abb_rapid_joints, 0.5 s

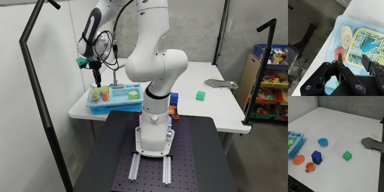R joints 32 16 17 -134 -9 148 115, 335 392 209, -1 -1 -100, 85 53 -1, 49. Camera -662 -32 725, 86 11 -50, 13 -99 0
MoveAbsJ [31.6,15.7,17.4,-133.9,-8.9,147.6,114.9], vmax, fine, tool0;
g_MoveTo 48.5;

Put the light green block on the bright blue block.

MoveAbsJ [22.8,13.3,16.2,-138.6,-8.0,150.4,98.4], vmax, fine, tool0;
g_MoveTo 49.7;
